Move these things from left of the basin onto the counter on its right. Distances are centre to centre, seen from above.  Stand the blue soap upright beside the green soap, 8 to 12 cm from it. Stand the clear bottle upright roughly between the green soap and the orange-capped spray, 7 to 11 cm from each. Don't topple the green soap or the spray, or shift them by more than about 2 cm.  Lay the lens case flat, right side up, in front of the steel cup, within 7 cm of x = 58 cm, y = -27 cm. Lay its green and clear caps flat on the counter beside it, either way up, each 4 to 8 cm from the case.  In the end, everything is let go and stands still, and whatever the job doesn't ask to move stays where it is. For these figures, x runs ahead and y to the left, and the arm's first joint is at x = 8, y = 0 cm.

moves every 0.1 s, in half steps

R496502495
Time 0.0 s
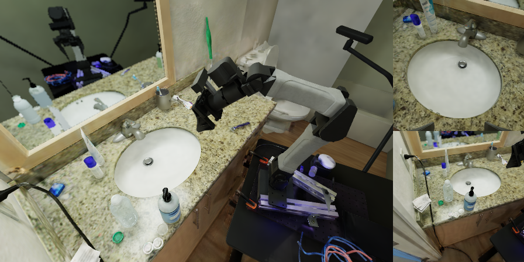C545 R502610374430569519526499597074

R485506486501494506500
R472512470502488508500
R466528447502482511500
R465548425501476510500
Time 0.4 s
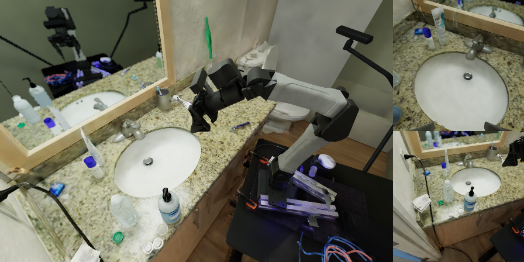C545 R495608369421559515518499598074

R463560409501472510500
R467562397501468513500
R474564385500466514500
R488566380499466516500
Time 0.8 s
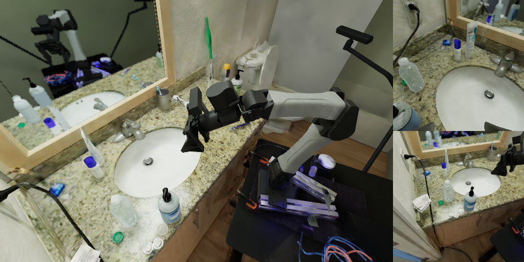C545 R487612354412548502502499600074

R499566380497466515500
R511566383497466512500
R520564392495470511500
R527560403496472509500
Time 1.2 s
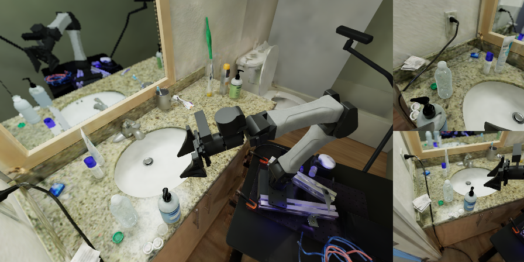C545 R485617331407531481480499598074

R531556420496476507500
R530552439496482502500
R525546461498488499500
R520540480499494494500
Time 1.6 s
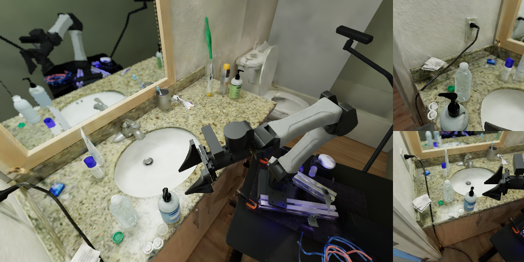C545 R488620321407525471470499595074

R514536493500498493500
R513532499500498493500
R513532499501500491500
R513534499501500491500
R510534499501500491500
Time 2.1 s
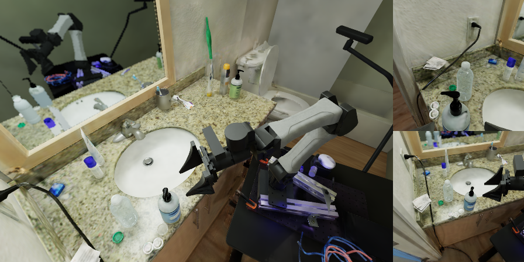C545 R489620320408525471469499595074

R510530499500500493500
R506520499
R503510499
hold
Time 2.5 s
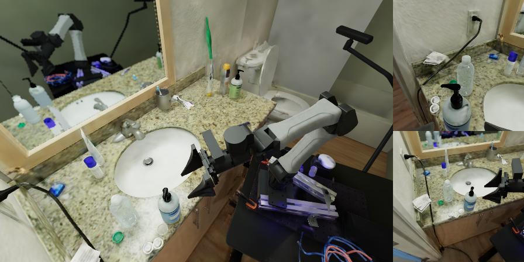C545 R490624320408528471469500595074

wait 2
R476512489
R457520482
R457526482501498498500
R456526483
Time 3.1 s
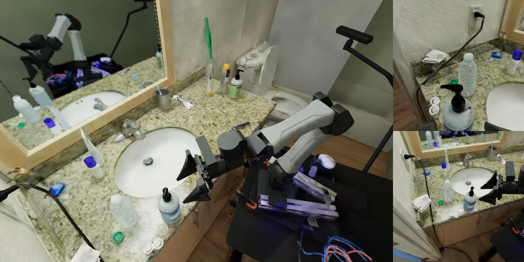C545 R486628318409529470469500595074

R454506482
R453500481
R456494483
R463482488
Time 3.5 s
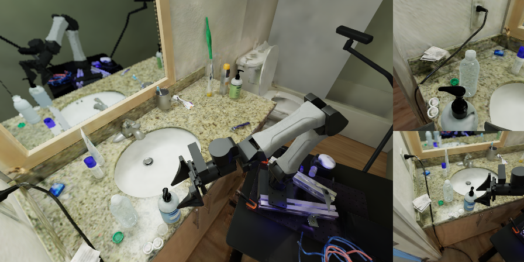C545 R481632316410530470468500595074

R464480489
R466480490
R464484489
R464484489
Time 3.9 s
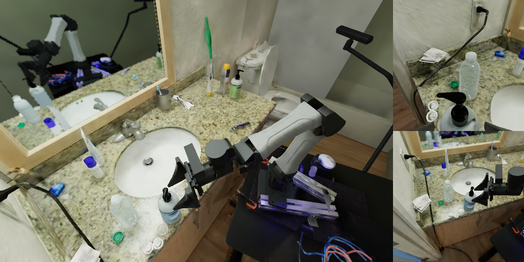C545 R479633315409530470468500595074

R469482489
R470482490
R470482490
R472482491
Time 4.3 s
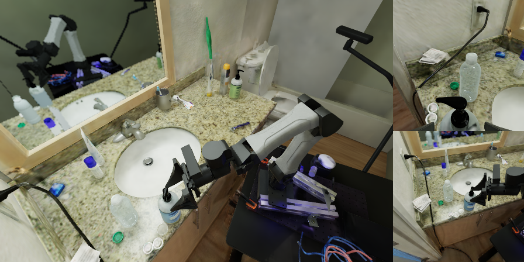C545 R477633315409530470468500595074

R476482494
R478480493
R478478493
R484484495
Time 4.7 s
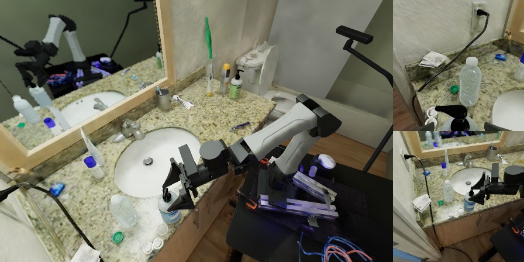C545 R475631314409528470468500595074

R492492497
hold
hold
hold
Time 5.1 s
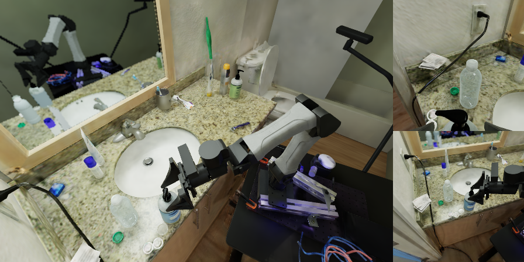C545 R474631314409527469468500595074

hold
R499500502501500498460
R499500502501500498460
R501500503501500498460
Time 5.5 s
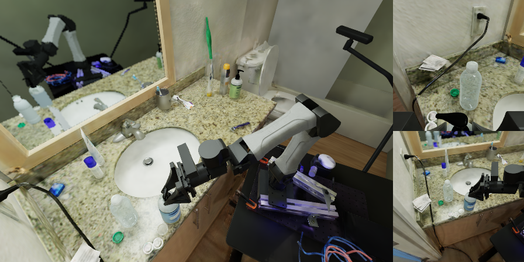C545 R474630314409527469468500595037

R503506502501500498463
R503506502501500498476
R503506502501500498478
R503506502501500498478
R503506502501500498478
R505484503
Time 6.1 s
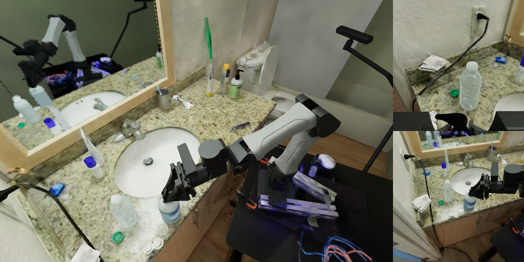C545 R473630313409527469468500595022

R507462504
R515442507
R523424508
R516426505498498511490
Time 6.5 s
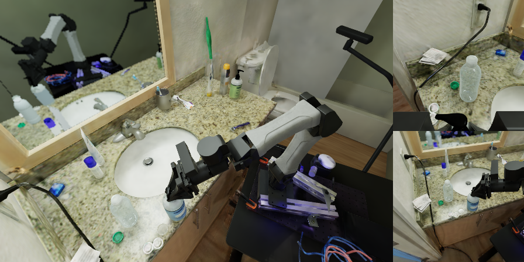C545 R477630315411536470468500595022

R505426503495500516490
R496428499494500520490
R497428498494498520490
R496428499494498520490
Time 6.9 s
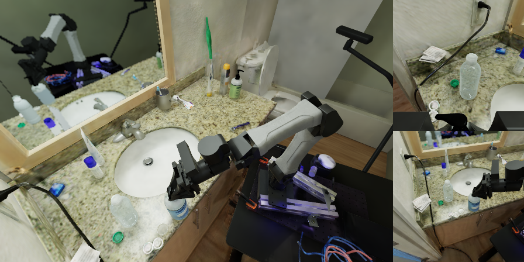C545 R477629315412536470468500595022

R496428499494500520490
R497432498494500517490
R497446498496500514490
R497470498496500509490
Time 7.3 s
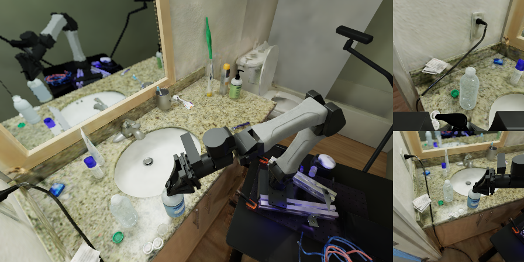C545 R477621315409529470468500595022

R498496499
R500512500
R500514500
R500514500
R500512500
R500512500
R500512500
R500512500
R500512500
R500512500
R498512506
R492512523502506497490
R482512550502514497490
